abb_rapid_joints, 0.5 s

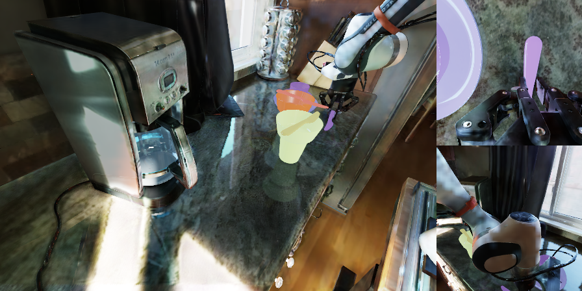R joints -19 10 -18 -138 -2 152 -139, 406 -318 14, 1 -11 -99, -97 -26 2, 15. Camera 256 535 420, 52 -60 -61, -75 -66 1
MoveAbsJ [-18.5,9.6,-17.9,-137.7,-2.2,151.7,-139.4], vmax, fine, tool0;
g_MoveTo 15.4;

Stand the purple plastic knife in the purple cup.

MoveAbsJ [-19.3,3.0,-18.2,-130.8,2.8,132.3,-135.6], vmax, fine, tool0;
g_MoveTo 0.3;
